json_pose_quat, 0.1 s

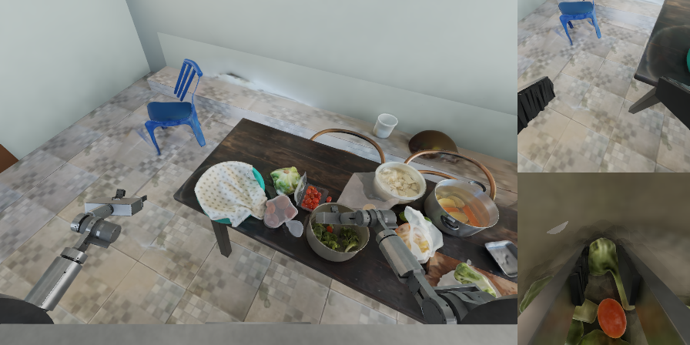R 615 -313 22, 47 13 -87, 2 -99 -14, 24. L 636 527 164, 74 -1 -67, -3 -100 -1, 96. Base. Camera 65 -1 1028, 63 0 -77, 0 -100 0
{"right": {"position": [0.615, -0.313, 0.022], "rotation": [0.071, -0.968, 0.006, -0.241], "gripper": 0.024}, "left": {"position": [0.636, 0.527, 0.164], "rotation": [0.001, -0.913, 0.016, -0.408], "gripper": 0.096}, "base": [0.000, 0.000, 0.000]}

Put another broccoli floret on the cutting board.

{"right": {"position": [0.615, -0.313, 0.031], "rotation": [0.070, -0.968, 0.004, -0.240], "gripper": 0.019}}
